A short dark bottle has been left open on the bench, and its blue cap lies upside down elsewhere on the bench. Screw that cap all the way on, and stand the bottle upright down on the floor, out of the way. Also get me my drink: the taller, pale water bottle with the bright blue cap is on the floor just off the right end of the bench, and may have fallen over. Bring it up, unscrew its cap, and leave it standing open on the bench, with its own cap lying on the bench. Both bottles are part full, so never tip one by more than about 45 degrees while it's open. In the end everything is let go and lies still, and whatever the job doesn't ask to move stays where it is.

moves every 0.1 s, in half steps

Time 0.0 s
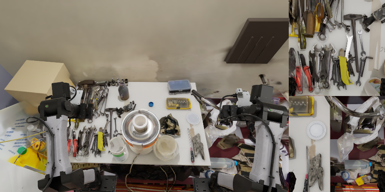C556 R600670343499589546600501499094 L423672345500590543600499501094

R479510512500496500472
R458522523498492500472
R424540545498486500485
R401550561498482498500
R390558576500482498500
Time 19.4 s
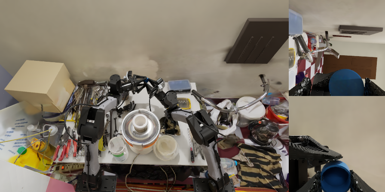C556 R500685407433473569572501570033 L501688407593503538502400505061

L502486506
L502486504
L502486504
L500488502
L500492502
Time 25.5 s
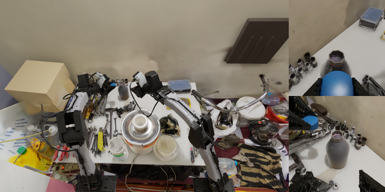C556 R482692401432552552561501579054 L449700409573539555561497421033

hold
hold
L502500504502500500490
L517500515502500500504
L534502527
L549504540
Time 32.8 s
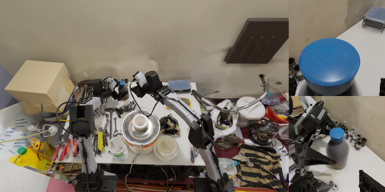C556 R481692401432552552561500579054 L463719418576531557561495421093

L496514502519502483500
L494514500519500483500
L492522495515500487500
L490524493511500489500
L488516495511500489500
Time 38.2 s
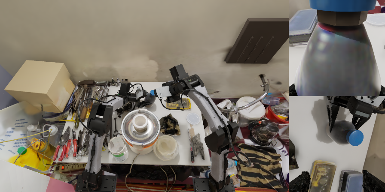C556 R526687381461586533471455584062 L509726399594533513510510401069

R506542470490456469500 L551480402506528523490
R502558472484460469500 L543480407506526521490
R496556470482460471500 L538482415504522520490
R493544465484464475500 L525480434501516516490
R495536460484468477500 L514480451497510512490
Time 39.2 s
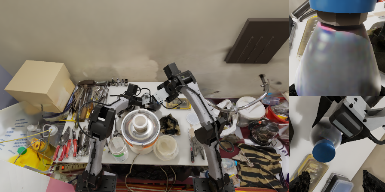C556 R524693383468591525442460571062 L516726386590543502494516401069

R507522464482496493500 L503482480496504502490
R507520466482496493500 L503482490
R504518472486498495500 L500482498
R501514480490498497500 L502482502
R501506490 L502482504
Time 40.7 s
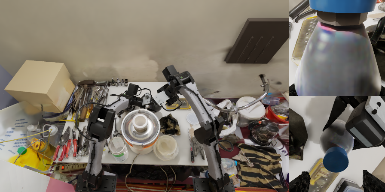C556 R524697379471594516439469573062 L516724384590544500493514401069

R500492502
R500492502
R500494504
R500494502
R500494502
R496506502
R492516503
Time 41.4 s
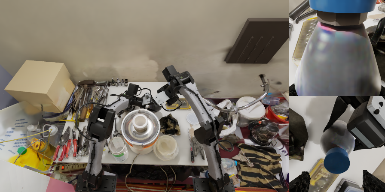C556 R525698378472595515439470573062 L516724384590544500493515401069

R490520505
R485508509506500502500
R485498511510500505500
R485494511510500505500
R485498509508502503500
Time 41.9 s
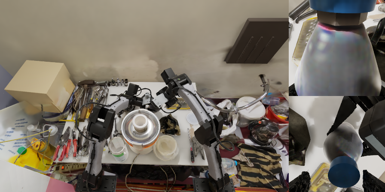C556 R524703378472595514438471573062 L516724384590544500493514401069

R485500511508502503500
R485504511508502503500
R489502509506502502500
R493494510508502503500
R493486510508502503500
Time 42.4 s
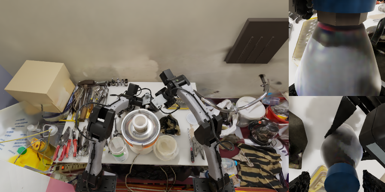C556 R523706379472595514438471573062 L516724384590544500493514401069

R495486508506502502500
R496486506506502502500
R496484506506502502500
R496486506506502502500
R496486506506502502500
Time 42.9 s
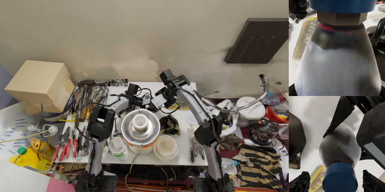C556 R522705379471595515438470573062 L516724384590544500493514401069

R498488504
R500494502
hold
R502506500
R502510498
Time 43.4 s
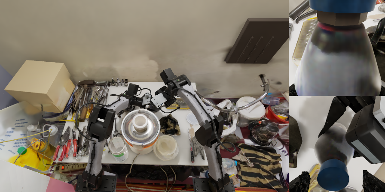C556 R522703380470594518439467572062 L516724384590544500493514401069

R502510498
R502510498
R502508500
R502506502
hold
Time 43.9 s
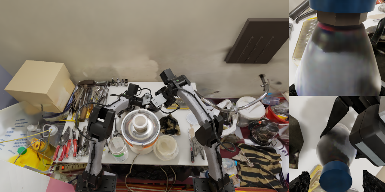C556 R522704380470594517439468572062 L516724384590544500493514401069

hold
R502502502500500498460
R500506502500500500460
R500504502500500500479
R498504502498500500490
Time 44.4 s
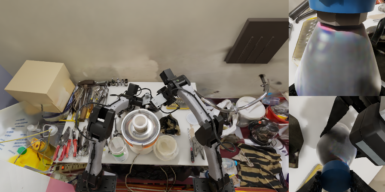C556 R522704380471594517439468572033 L516724384590544500493514401069

R500504502498500500490
R500504502500500500490
R494518504496508502490
R492526505494516502490
R490532505494516504490
R490530505485542509490
R492526503475568512490 L502496496
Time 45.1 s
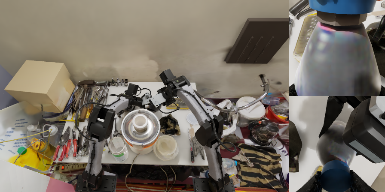C556 R521705381470594518450468581033 L515725385589546502495514401069

R494524500467590516490 L506492494500504494490
R494524500462602519490 L506492494500506494490
R494524500460606519490 L506492496500504494490
R494526500460610521490 L506492496500504494490
R494526500460610521490 L506492496500504494490
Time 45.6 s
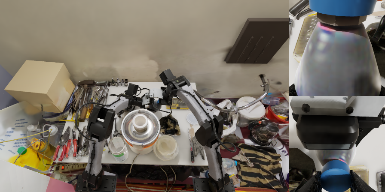C556 R521705381470594518509484598033 L515724385589546502495514401069

R494526500458612521490 L506492496500504496490
R494528500458612521490 L504494496502504496490
R494528500458612521490 L504494498
R494528500458612521490 L504494498
R494528500458612521490 L504496500
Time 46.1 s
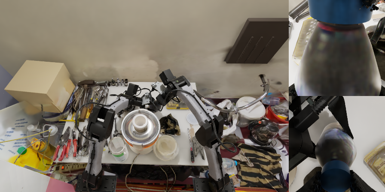C556 R520704381470594518570508571033 L516724384590544500493514401069

R494530500458610521490
R496530500458610521490
R496530502458610521490 L500504504
R496528500458612521490 L500504504
R496530502458612521490 L500504504
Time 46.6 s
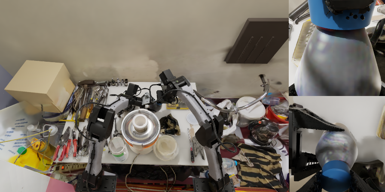C556 R520704381470594518595528510033 L516723384590543499493514401069

R494532502456612521490 L500504504
R494530502458612521490 L500504504
R494532502456612521490 L500504502
R494532502456612523490 L500504502
R492532501456612523490 L500504502
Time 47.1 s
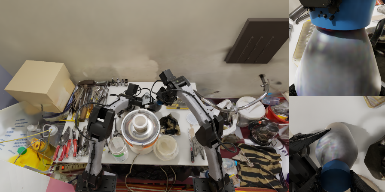C556 R521704382470594518576535445033 L516723384590543499493514401069

R492534501456614523490 L500504502
R500500500500500500490 L500504502
R500500500500500500490 L501502508
R498502500502492500490 L501502508
L502504506
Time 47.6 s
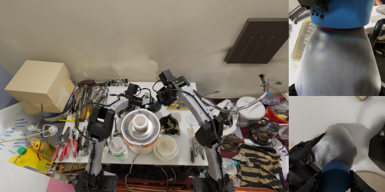C556 R521704382472594519565533432033 L516723384590543499492513401069

L502504506
L502504504
R498502498 L500504504
R498502498 L500504502
R498502496 L500504502
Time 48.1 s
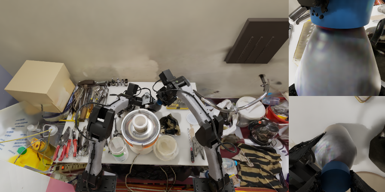C556 R521704382472594520566534433033 L516723384590543500493515401069

R498502496 L500504500
R498504496 L500504500
R496502494 L500504498
R496502494 L500504498
R496502494 L500504498
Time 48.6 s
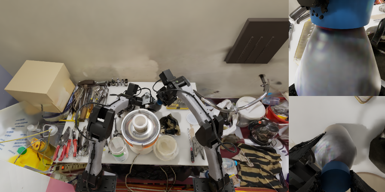C556 R521704382472594520566534433033 L516723385590544500493515401069

R496502494 L500504498
R496500494 L500502498498500500526
R496500494 L500502498498500500526
R498500496 L496504498496500500518
R502494504 L484516495490498503500
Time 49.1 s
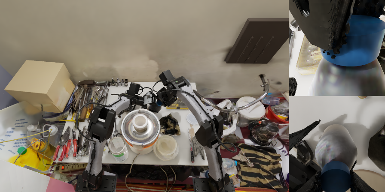C556 R521705381470594517567533433033 L519721385591542500491519402093

R502494504 L478520496488496505500
R502494504 L482520495490496505500
R520474496510498501490 L484520495490496505500
R539454487516492501490 L484520495490496505500
R570418471528482506490 L484518495492496503500
R595380459537474511490 L486516501494496504500
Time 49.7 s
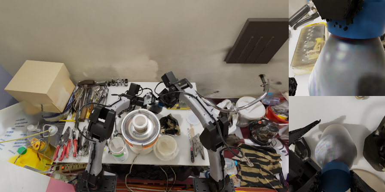C556 R525702377468593519570537439033 L519722383591542497490515402093

R624368451540470501490 L487514507498496504500
R636372450541466491490 L489508511502494504500
R640404448532466472490 L495506508
R649438445525468456490 L506504496
R660468446516476447490 L513502491
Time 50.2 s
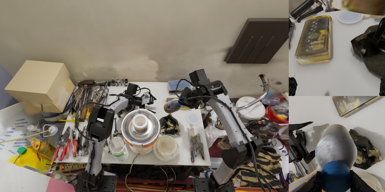C556 R549681366470590531583541461033 L515723385590544501494514401093

R675482445510482445490 L511500493
R684492448506492450490 L508498495
R686498448501500458490 L508496495
R682512447495506465490 L508498495
R676520449490510471490 L506498494
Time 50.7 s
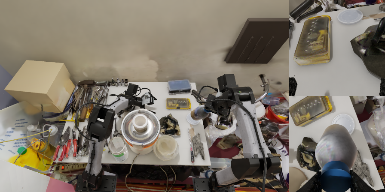C556 R582681355490595529589522461033 L516724385590544501494515401093

R672528451486514477490 L504496496
R670532450483516481490
R666536450483516483490
R664542448481516485490
R660558454479514488490
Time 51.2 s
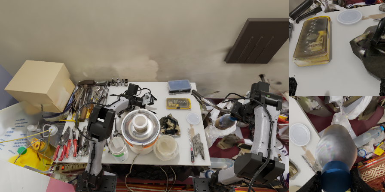C556 R615687346500598522583512446033 L516724384590544501493515401093

R657576460477516490490
R651602469475516492490
R648614481479516492490
R641624494482514493490
R636632502486516493490
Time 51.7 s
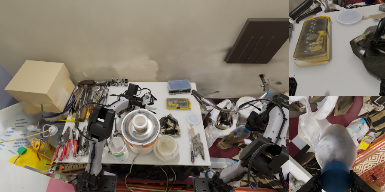C556 R639706340498600507576506435033 L516724384590544501493515401093

R624642507488516493490
R616650509490518495490
R610652508490518495490
R608652508490518495490
R592628505492516493490
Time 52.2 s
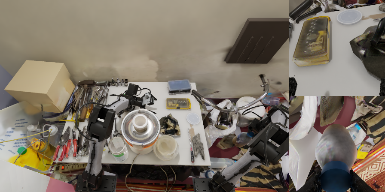C556 R656735342494600501569505428033 L516724384590544501493515401093

R580600500492514493490
R562552501497510490490
R550520500499508488490
R540506495499506488490
R533504490497506490490
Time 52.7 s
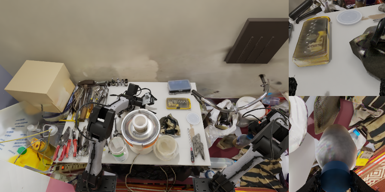C556 R661744344494600501567505426033 L516724384590544500493515401093

R531504488495506492490
R529504488495506492490
R527506490494506494490
R517508491496504496490
R507510492
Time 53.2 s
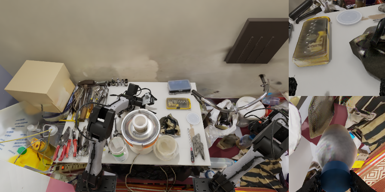C556 R665744343498600500566501425033 L516724384590544500493515401093

R500506496
R498504498
R496504498
R496504498
R496504498
R496504498
R494504498
R496504498
R496504498
R496502498
R496502498
R496502498
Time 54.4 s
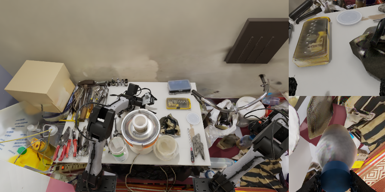C556 R665744342499600499565500424033 L516723384590543500493515401093

hold
hold
hold
hold
R500528496500502500490
R501556492
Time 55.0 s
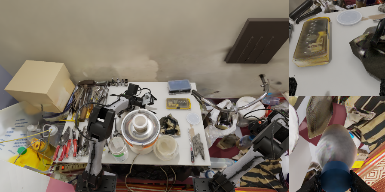C556 R664746342498600499565500424033 L516723384590543500493515401093

R501582488
R503594488500504500490
R508592495
R514564503504502494490
R515562509507502492490
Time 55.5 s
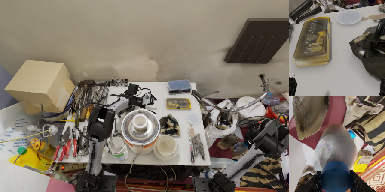C556 R663764338496600496564500423033 L516723384590543500493515401093

R515568509507502492490
R512582507504502494490
R508570503
R508566505
R511558509
